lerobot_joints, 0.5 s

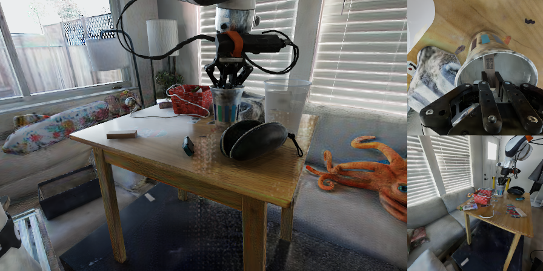R joints -11 0 3 -119 17 125 -75, 573 -31 98, 13 22 -97, -85 52 1, 15. Camera 105 -446 230, 62 68 -38, 73 -68 -2
{"j1.pos": -11.0, "j2.pos": 0.0, "j3.pos": 3.0, "j4.pos": -119.4, "j5.pos": 17.0, "j6.pos": 124.7, "j7.pos": -74.8, "grip.pos": 17}

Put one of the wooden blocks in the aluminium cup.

{"j1.pos": -11.0, "j2.pos": -1.0, "j3.pos": 3.0, "j4.pos": -120.2, "j5.pos": 17.0, "j6.pos": 124.9, "j7.pos": -74.8, "grip.pos": 0}
